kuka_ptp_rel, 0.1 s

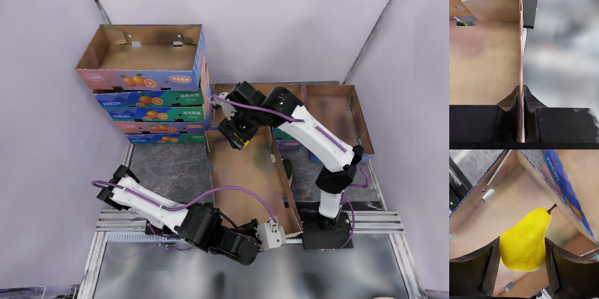R joints 56 108 133 -83 2 3, 220 27 319, 30 44 -85, 81 -58 -1, 60. L joints -115 75 69 -41 -26 -23, -89 -24 237, 12 -75 -65, -99 -14 -2, 3. Camera -180 47 955, 49 3 -87, -1 -100 -5

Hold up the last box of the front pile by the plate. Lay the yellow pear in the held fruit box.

R: GRIP(20.1)
L: PTP_REL {A1 0.00, A2 0.04, A3 0.17, A4 -0.28, A5 -0.04, A6 -0.07}
L: GRIP(0.0)
